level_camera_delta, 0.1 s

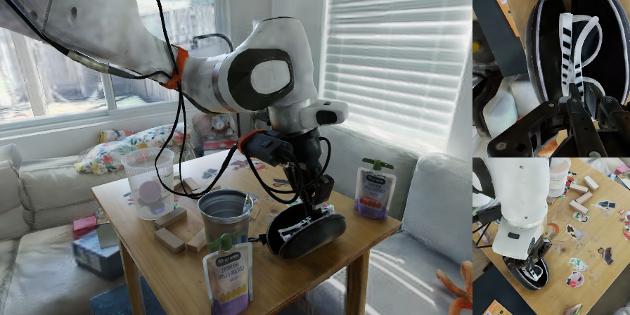R 137 328 515, 21 97 -10, -35 17 92, 14. Camera 398, -1 38 92, 100 3 0

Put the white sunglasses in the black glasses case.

R498512500503500502488
